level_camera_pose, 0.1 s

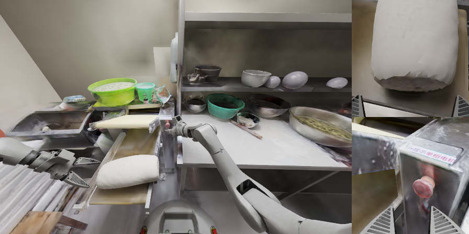R -49 542 587, -46 59 67, 83 1 56, 49. L -463 593 274, 55 82 13, 20 2 -98, 119. Base. Camera 615, 0 58 81, 100 -1 0
R488635397454559567583501556049 L384648319555582513520502402119 B500500500

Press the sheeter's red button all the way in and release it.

done
